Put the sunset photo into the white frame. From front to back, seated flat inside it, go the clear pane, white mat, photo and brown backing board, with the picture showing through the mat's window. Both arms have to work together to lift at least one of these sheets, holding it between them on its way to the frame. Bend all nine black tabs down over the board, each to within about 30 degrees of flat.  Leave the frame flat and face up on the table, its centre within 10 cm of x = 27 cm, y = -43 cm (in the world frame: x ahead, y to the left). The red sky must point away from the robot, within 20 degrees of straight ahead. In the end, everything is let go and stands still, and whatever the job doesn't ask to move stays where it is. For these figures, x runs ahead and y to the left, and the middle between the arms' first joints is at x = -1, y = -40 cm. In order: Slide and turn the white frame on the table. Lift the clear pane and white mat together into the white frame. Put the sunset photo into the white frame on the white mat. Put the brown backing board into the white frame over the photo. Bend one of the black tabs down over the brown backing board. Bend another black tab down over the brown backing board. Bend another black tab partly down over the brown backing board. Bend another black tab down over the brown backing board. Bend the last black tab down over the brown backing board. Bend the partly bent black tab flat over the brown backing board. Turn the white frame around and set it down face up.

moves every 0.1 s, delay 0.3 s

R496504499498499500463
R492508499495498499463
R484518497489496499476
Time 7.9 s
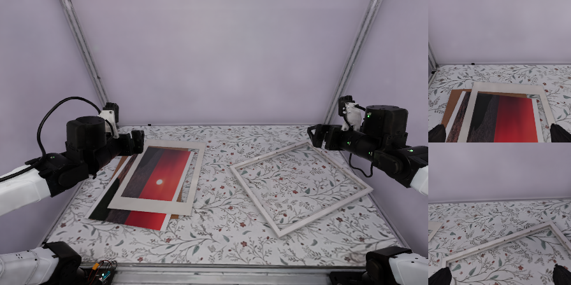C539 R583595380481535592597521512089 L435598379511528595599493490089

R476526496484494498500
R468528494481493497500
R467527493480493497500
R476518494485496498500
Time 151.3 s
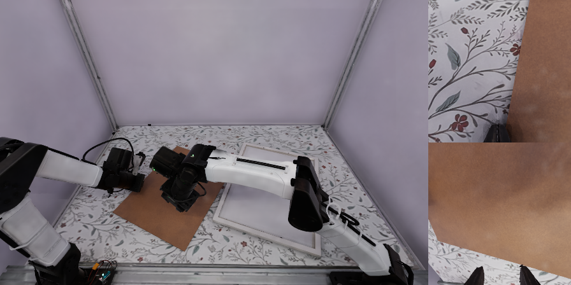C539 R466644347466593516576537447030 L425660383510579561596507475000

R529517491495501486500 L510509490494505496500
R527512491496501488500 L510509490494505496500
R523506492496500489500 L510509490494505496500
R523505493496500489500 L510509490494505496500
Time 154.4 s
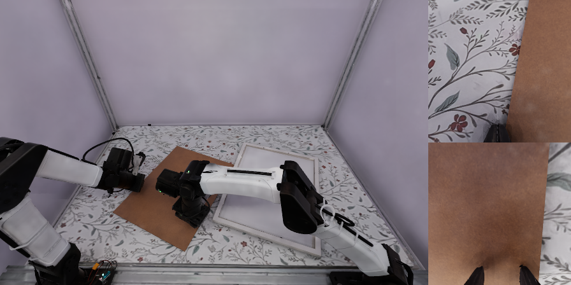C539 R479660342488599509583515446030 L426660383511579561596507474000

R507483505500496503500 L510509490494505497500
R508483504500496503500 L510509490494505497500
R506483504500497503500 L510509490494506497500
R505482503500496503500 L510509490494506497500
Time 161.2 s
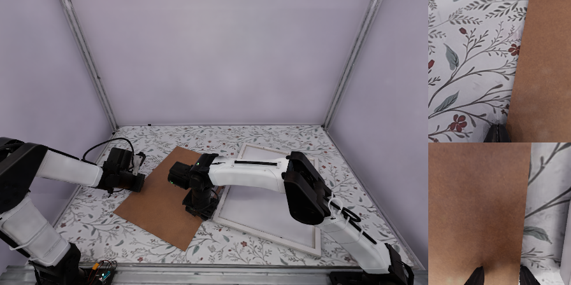C539 R486660347490599505586511451030 L426660383511579561596507474000

R488501506502501504500 L509509491494505497500
R488501506502501504500 L509509490494505497500
R488501506502501504500 L509509490494505497500
R488501506502501504500 L509509490494505497500
R488501506502501504500 L509509490494505497500
R488501506502501504500 L509509490494505497500
R488501506502501505500 L509509490494505497500
R488501506502501505500 L509509491494505497500
R488501506502501504500 L509509490494505497500
R488502506502501505500 L509509490494505497500
R488501506502501505500 L509509490494505497500
R488501506502501505500 L509509491494505497500
R488501505502501504500 L509509491494505497500
R488501505502501504500 L509509490494505496500
R488501506502501505500 L509509490494505497500
R488501506502501505500 L509509491494505497500
R487501506502501505500 L509509490494505497500
R487500506503501505500 L509509491494505497500
R487498506503501505500 L509509491494505496500
R486497507503501505500 L509509490494505497500
R486496507503501506500 L509509490494505497500
R486494508503501506500 L509509490494505497500
R485492508503501507500 L509509490494505497500
R485489508504501507500 L509509491494505497500
R484487508504501507500 L509509490494505497500
R484484507504501508500 L509509491494505497500
R485480508504501508500 L509509490494505497500
R485476508504501508500 L509509490494505497500
R485475508504501507500 L509509491494505497500
R485473507504501507500 L509509490494505496500
R485473508504501507500 L509509490494505497500
R486474508504501508500 L509509490494505497500
R486475508504501508500 L509509490494505497500
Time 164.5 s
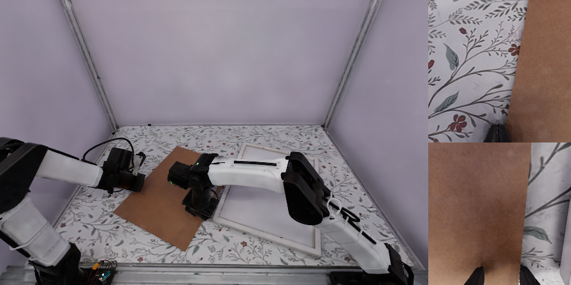C539 R486660347491599505587510451030 L426660383511579561596507474000

R485476508504501508500 L509509490494505497500
R485476507504501508500 L509509491494505497500
R485476507504501508500 L509509491494505497500
R485478507504501508500 L509509490494505497500
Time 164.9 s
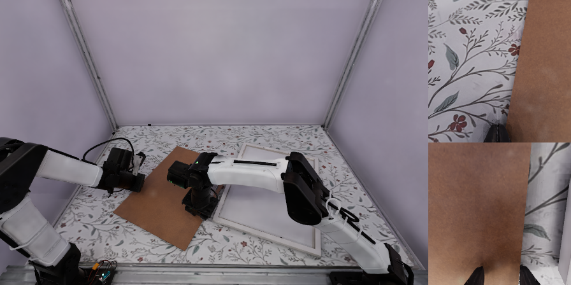C539 R486660347491600505587510451030 L426660383511579561596507474000

R486480507504501508500 L509509490494505497500
R483483504504502508500 L509509491494505497500
R481485501504504508500 L509509491494505496500
R478485497504506508500 L509509490494505497500
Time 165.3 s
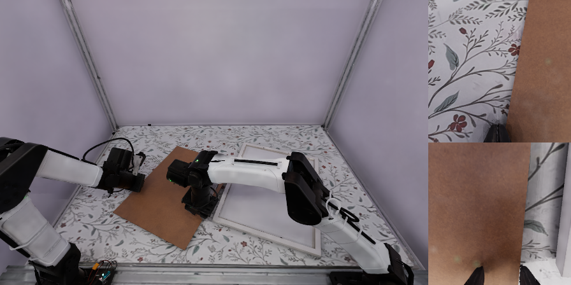C539 R485658347491600505586510451030 L426660383511579561596507474000

R475487494504507507500 L509509490494505497500
R474490492504506507500 L509509491494505496500
R475495493504505507500 L510509490494505496500
R480504497503504506500 L511509490494506496500
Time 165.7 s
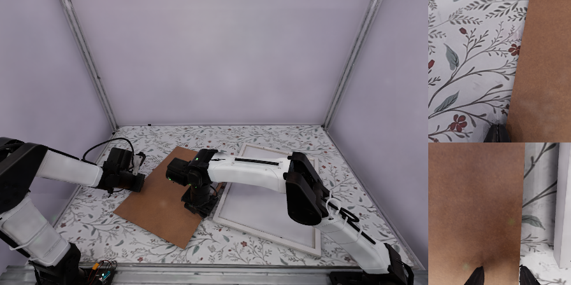C539 R485656347491599505584510447030 L426660383511579561596507474000

R485509502503503504500 L512509490494506496500
R496513501 L512509490494506496500
R511521495499501493500 L511509490494506496500
R519527491498501490500 L511509490494506496500
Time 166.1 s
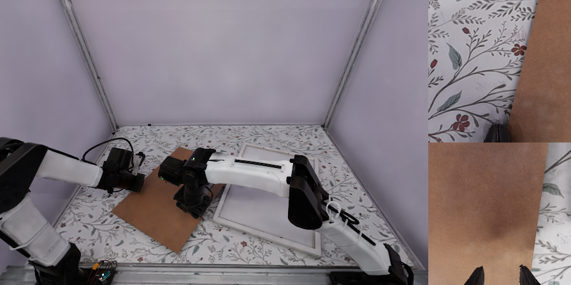C539 R476649346479597511580524444030 L425660383510579561597507475000

R524530489497500488500 L511509490494506496500
R530529486497500487500 L511509490494506496500
R530520485497500489500 L510509490494506496500
R528513485498500490500 L510509490494506496500
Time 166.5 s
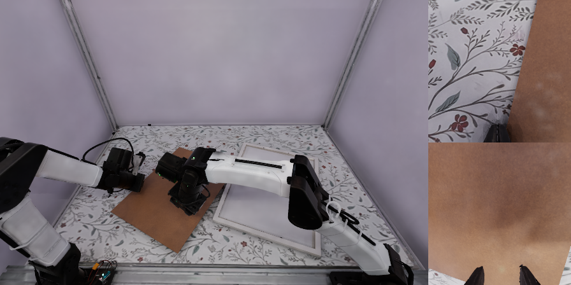C539 R473649347475596513578528444030 L425660383510579561596507475000

R525504486498500492500 L510509490494506496500
R524500486499499493500 L510509490494505497500
R526504485498499491500 L510509490494505497500
R528506485498499491500 L510509490494505497500
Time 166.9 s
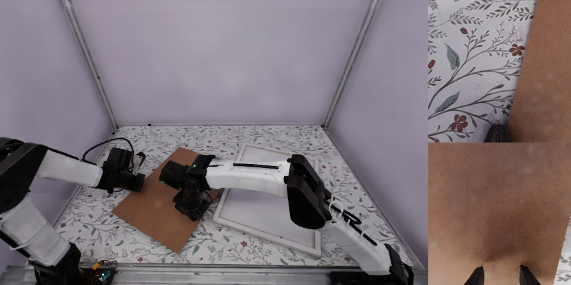C539 R476655346478597512579525443030 L426660383511579561596506474000

R527507485498499491500 L509509490494505497500
R527508486498500490500 L509509490494505497500
R524507487498500490500 L509509490494505497500
R522507488498500491500 L509509490494505497500
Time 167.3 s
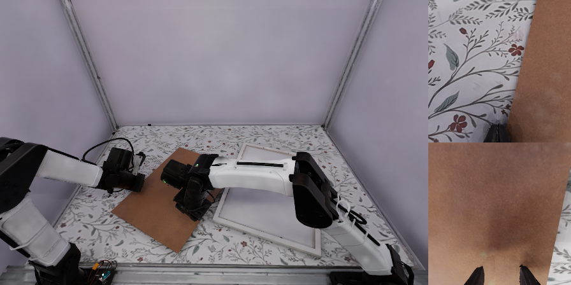C539 R478654344477597512578525443030 L426660383511579561596506474000

R522507489498499490500 L509509490494505497500
R522508489498499490500 L509509490494505497500
R523508489498499490500 L509509490494505497500
R523508489498499490500 L509509490494505497500
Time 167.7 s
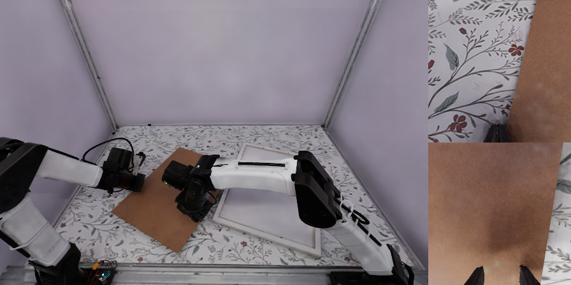C539 R478653344477597512578526443030 L426660383511579561596506474000

R520506491498499492500 L509509490494505497500
R513503495498500494500 L509509490494505497500
R508501498499500497500 L509509490494505497500
R504500500 L509509490494505497500
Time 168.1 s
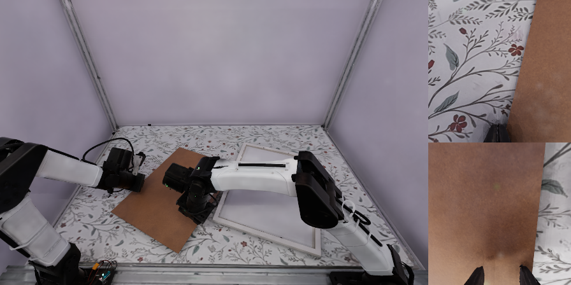C539 R481655342482598511580521443030 L426660383511579561596506474000

L509509490494505497500
L509509490494505497500
L509509490494505497500
L509509490494505497500
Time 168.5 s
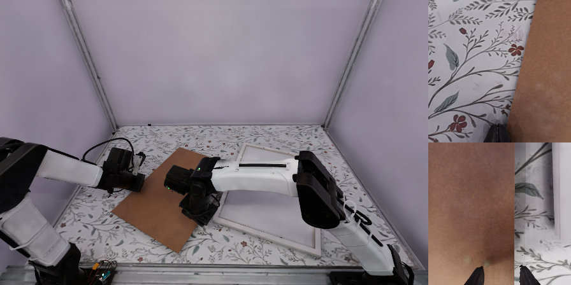C539 R483655341485598510580518443030 L426660383511579561596506474000

L509509490494505497500
R501501503 L509509491494505497500
R502501505501499502500 L508509491494505497500
R505502509503499504500 L507509492494505497500
R506501513504498507500 L505508493494505497500
R504499518505497510500 L504508493494505497500
R501498522506497512500 L503507494494505497500
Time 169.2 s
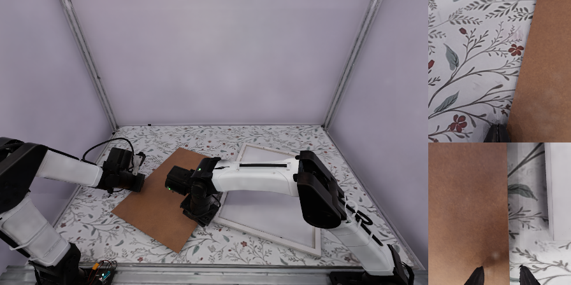C539 R485656340486599510581517443030 L426660383511579561596506474000

R497498522507498512500 L502507494494505497500
R495499520507499512500 L502507495494505498500
R494499518507501512500 L502507494495504498500
R495499518507503512500 L502507494495504499500
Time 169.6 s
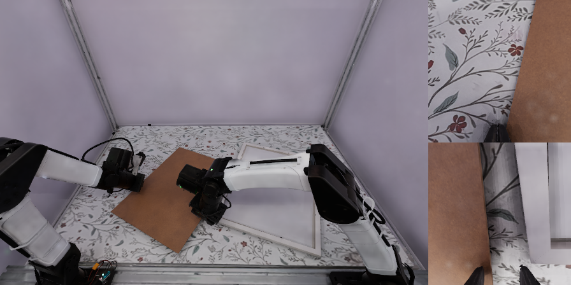C539 R491657344481597513580523445030 L426660383513579560596505473000

R496498519507505512500 L502507494495504499500
R497499520507506511500 L502507495495504499500
R496500517506506508500 L502507495495503499500
R496500516505506508500 L502507495495503499500
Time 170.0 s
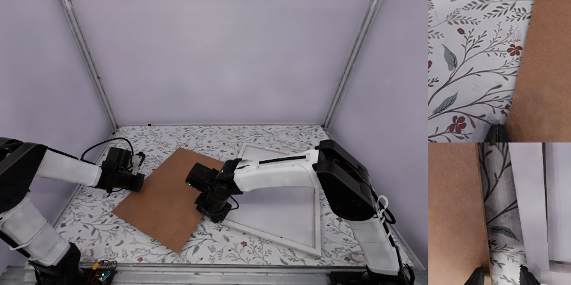C539 R492657347473595518577532445030 L426660383513579560596505473000

R497501514505507507500 L502507494495503498500
R498500513504507508500 L501507494495503498500
R498501513504506507500 L502507495495503498500
R498503512504505507500 L502507494495503499500
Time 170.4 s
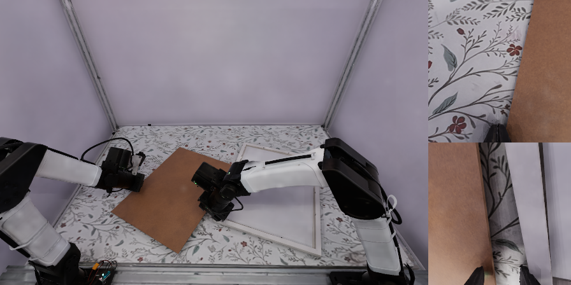C539 R493657350468592523573539444030 L426660383513579560596505472000

R497504511504504506500 L502507494495503499500
R497505509503504505500 L501507495495503499500
R497504507502503504500 L501507494495503499500
R497504506502503503500 L502507494495503499500
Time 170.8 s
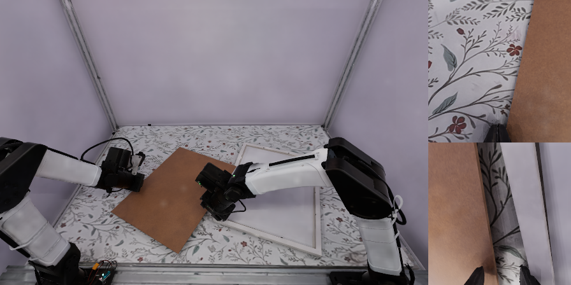C539 R493657351464589527569545443030 L426660383514579560596504472000

R498503506501502502500 L502507495495503499500
R498503505 L502507495495503499500
R498503505 L502507494495503499500
R498503505 L502507494495503499500
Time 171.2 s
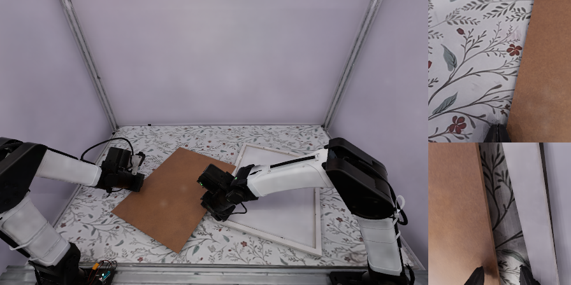C539 R493657352462588529568547444030 L426660383514579560596504472000

R498503505 L502507494495503499500
R498503504 L502507494495503499500
R498503502 L501507495495503499500
R499504501 L502507495495503499500
R499504500 L502507494495503499500
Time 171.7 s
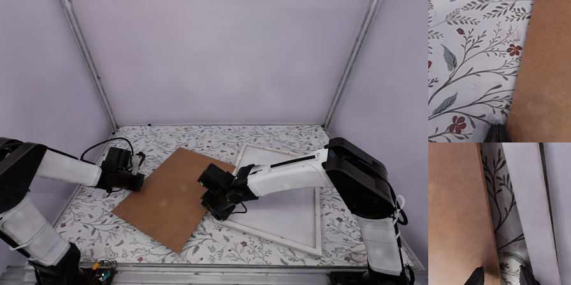C539 R493657353462588530566548443030 L426660383514579560596504472000

R500505499 L502507495495503499500
R501505499 L502507494495503499500
R501505499 L502507494495503499500
R499505500501500501500 L502507495495503499500
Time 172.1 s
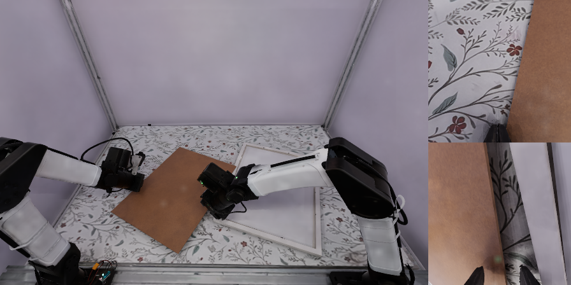C539 R493657354461587530566549443030 L426660383514579560596504472000

R498504501502500502500 L502507495495503499500
R494502502505500506500 L501507494495503499500
R490499504508500510500 L502507494495503499500
R490496505510500514500 L502507494495503499500
R492495504512500515500 L502507494495503499500
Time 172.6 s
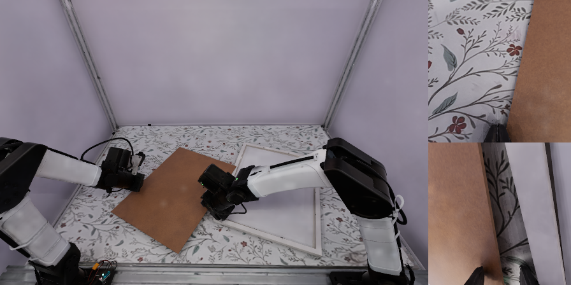C539 R493658354460586531565550443030 L426660383514579560596504472000

R494493502512499516500 L501507494495503499500
R493491501513499517500 L501507494495503499500
R492488500514499517500 L502507495495503499500
R491485499515498517500 L502507494495503499500
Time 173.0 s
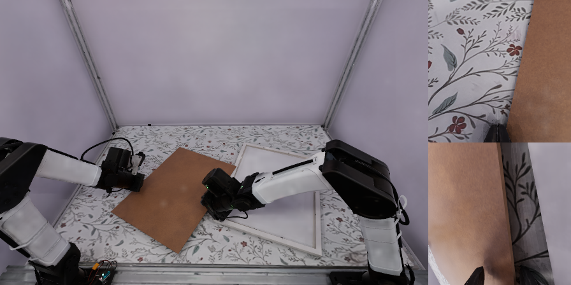C539 R490657356448575541555566449030 L426660383514579560596504472000

R489481499516497515500 L502507494495503499500
R487477500517496514500 L501507494495503499500
R486474501518497515500 L501507495495503499500
R483469502519497517500 L502507494495503499500
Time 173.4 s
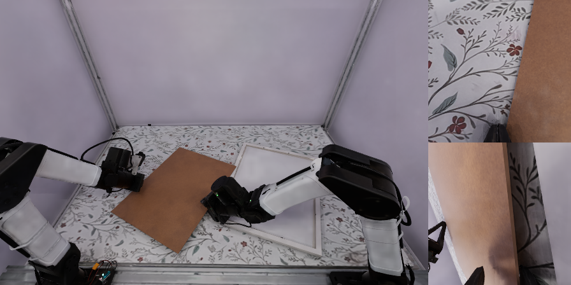C539 R490656357438561550543579457030 L426660383514579560596504472000

R483464502519497520500 L502507494495503499500
R483459503519497522500 L502507494495503499500
R484458502517498522500 L501507494495503499500
R485458502515498520500 L501507494495503499500
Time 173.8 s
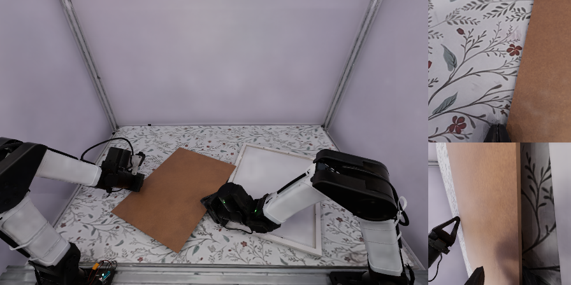C539 R490655357434551555538586466030 L426660383514579560596504472000

R487463500512498516500 L502507494495503499500
R488466499509498512500 L502507494495503499500
R488469499508498511500 L502507494495503499500
R489471499507498510500 L502507494495503499500
